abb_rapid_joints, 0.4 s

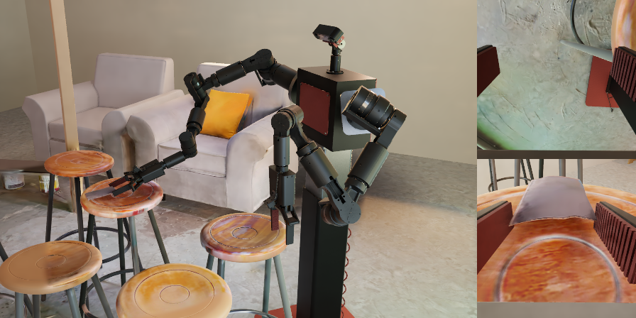R joints -34 59 16 -73 -13 54 106, 784 -259 789, 94 4 -33, 6 -100 4, 67. L joints 51 71 -96 -112 -49 143 -51, 366 481 873, -3 2 -100, 3 -100 -2, 86. Camera 944 1676 1605, -32 -88 -34, -94 34 0
T_ROB_R: MoveAbsJ [-34.3,59.0,15.8,-72.9,-12.8,54.5,105.8], vmax, fine, tool0;
T_ROB_R: g_MoveTo 67.4;
T_ROB_L: MoveAbsJ [51.3,70.7,-96.1,-112.3,-48.6,143.4,-50.5], vmax, fine, tool0;
T_ROB_L: g_MoveTo 85.6;

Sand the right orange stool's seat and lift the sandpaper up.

T_ROB_R: MoveAbsJ [-30.7,53.2,15.5,-79.0,-6.7,55.2,102.1], vmax, fine, tool0;
T_ROB_R: g_MoveTo 26.2;
